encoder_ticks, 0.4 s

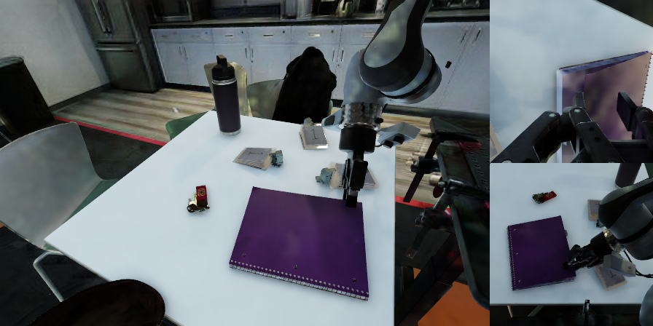R joints -58 54 43 -145 6 168 -39, 370 113 50, -9 65 -76, -13 75 65, 38. Camera 403 541 467, 37 -70 -61, -91 -42 -7
1388,2665,2538,397,2113,3963,1604,38

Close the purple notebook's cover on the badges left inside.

1389,2644,2526,406,2101,3935,1607,38
